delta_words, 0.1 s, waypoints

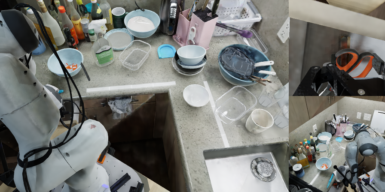R -471 974 496, -3 100 6, -93 -1 -37, 68. Camera 880, 0 84 54, 100 0 0

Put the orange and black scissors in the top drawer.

R right 2 down 8 away 2 tipaway 1 cw 2 close 35
